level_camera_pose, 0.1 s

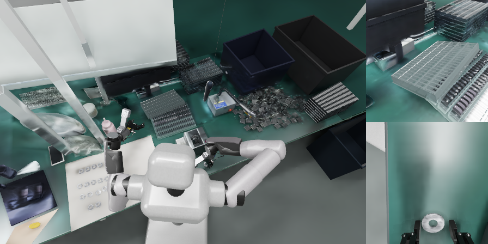R 169 1285 443, -1 100 1, -45 -1 89, 42. L -286 1146 669, 31 56 77, 93 -2 -36, 70. Camera 1298, 1 86 51, 100 -1 0
R542821361499600501455499589042 L429787417531556577593498464070

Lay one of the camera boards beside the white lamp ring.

R543817360500600500455501590048
